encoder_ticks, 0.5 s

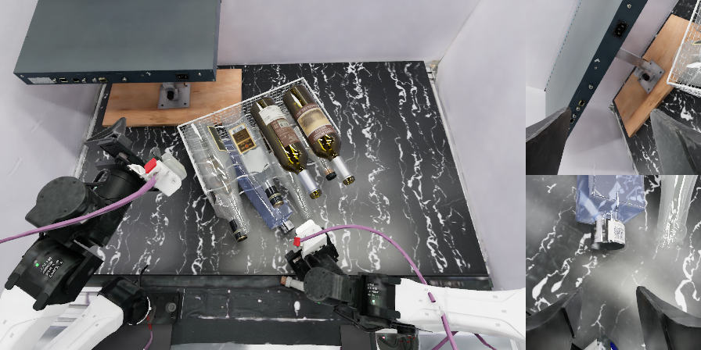R joints 80 58 14 4 41 21, 141 -87 57, 74 44 -50, 57 -81 12, 53. L joints -28 38 45 -12 -9 57, 276 227 327, 95 -30 -9, -23 -50 -84, 77. Camera -9 -7 789, 42 2 -91, 1 -100 -2
2956,2711,2203,2093,2511,2289,53,1733,2479,2558,1908,1942,2695,77

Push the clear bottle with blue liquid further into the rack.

2960,2709,2203,2127,2527,2291,51,1733,2479,2558,1908,1942,2695,77
